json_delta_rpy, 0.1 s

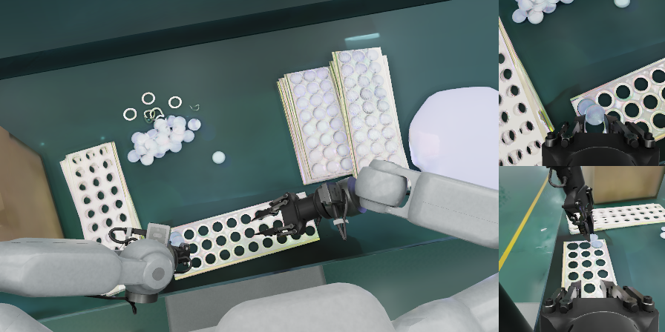R 274 -49 95, -3 78 -62, 100 3 -1, 31. L 276 137 44, 27 -9 -96, -33 -95 -1, 30. Camera 116 -1 1208, 26 -5 -96, -19 -98 0

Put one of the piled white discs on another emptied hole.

{"left": {"position": {"x": -3.4, "y": 1.5, "z": -2.3}, "grip": 0.22}}
